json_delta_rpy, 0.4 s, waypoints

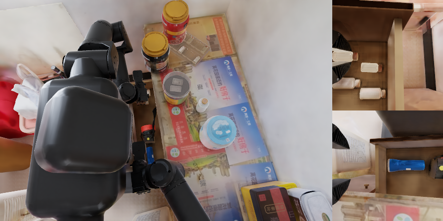R 130 -123 87, 1 -10 -99, 99 10 0, 49. L 70 311 -107, -18 18 -97, 98 9 -17, 17. Camera 208 -77 943, 2 29 -96, 100 -7 0

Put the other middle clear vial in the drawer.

{"right": {"position": {"x": 0.2, "y": 0.0, "z": 0.1}, "grip": 0.53}, "left": {"position": {"x": -2.0, "y": 4.8, "z": -21.4}, "rotation": {"roll": 1.7, "pitch": 0.7, "yaw": 0.2}, "grip": 0.34}}
